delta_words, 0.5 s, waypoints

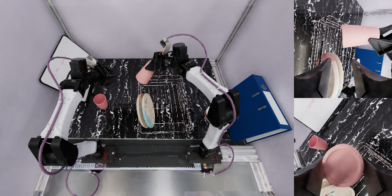R 14 583 556, -82 32 47, 57 52 63, 68. L -181 565 469, 51 48 72, 55 -82 15, 40. Camera 854, -1 86 51, 100 1 0

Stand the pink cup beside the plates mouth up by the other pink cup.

R right 7 up 45 near 4 tipnear 7 cw 1 tipleft 22 close 6 L right 40 up 57 away 13 tipaway 7 tipright 23 open 1
